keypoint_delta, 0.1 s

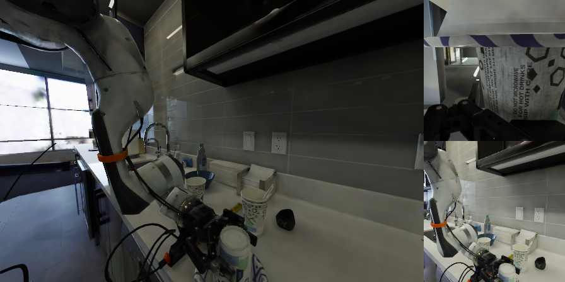R 68 252 236, 74 13 -66, 67 -1 75, 88. Camera 340, 0 10 100, 100 0 0

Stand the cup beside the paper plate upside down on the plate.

R469489527499500499499501499
